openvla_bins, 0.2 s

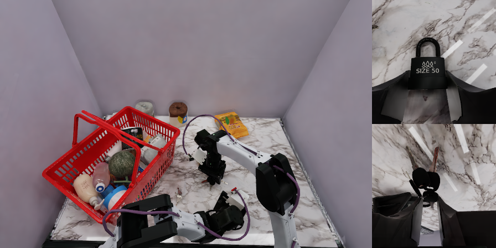R 144 244 827, 1 71 70, 48 -62 62, 25. L 195 353 783, 57 -17 80, 76 49 -44, 57. Camera 826, 1 -70 -72

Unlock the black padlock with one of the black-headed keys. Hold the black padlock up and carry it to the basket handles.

127 111 118 143 121 124 29 126 122 133 123 131 118 98
